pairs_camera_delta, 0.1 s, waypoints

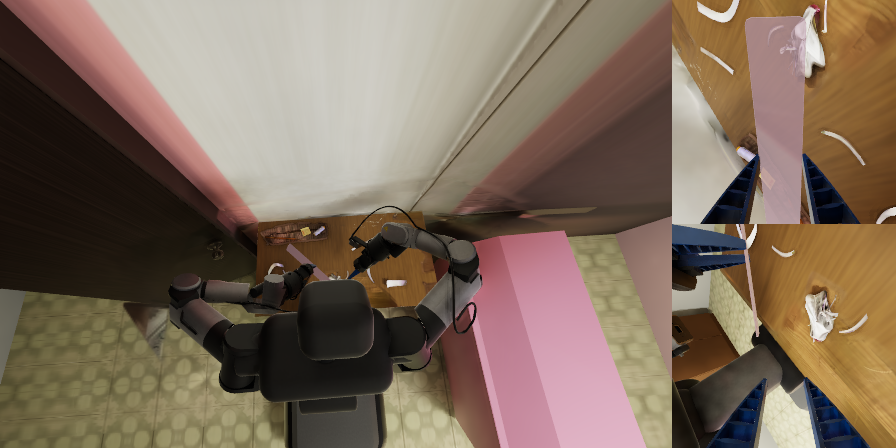R 70 210 1173, -55 64 53, 55 -19 81, 34. L -102 193 1216, 44 -15 89, -50 78 38, 37. Camera 1324, 0 -32 -95

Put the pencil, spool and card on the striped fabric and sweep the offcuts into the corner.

R: position x=-10 y=+7 z=-4 rotation rx=+0.5 ry=+0.1 rz=-0.2 grip=+1 | L: position x=+11 y=+12 z=-5 rotation rx=+2.9 ry=+2.9 rz=+3.6 grip=-17
